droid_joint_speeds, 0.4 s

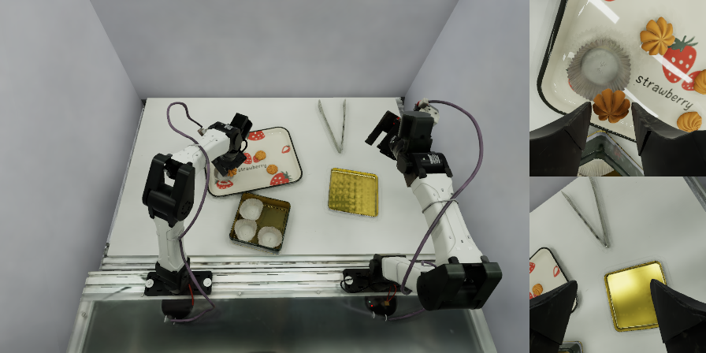R joints 0 66 66 -34 11 29, 345 -316 260, 81 -18 -55, -40 -87 -30, 83. L joints -26 113 88 -54 -21 -66, 375 159 71, 30 25 -92, 67 -74 2, 43. Camera -169 45 952, 50 -1 -86, -1 -100 0

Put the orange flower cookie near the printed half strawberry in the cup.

[0.00, 0.00, 0.00, 0.00, 0.00, 0.00, 0.00, 0.10, 0.03, -0.02, 0.02, 0.00, 0.04, 0.66]
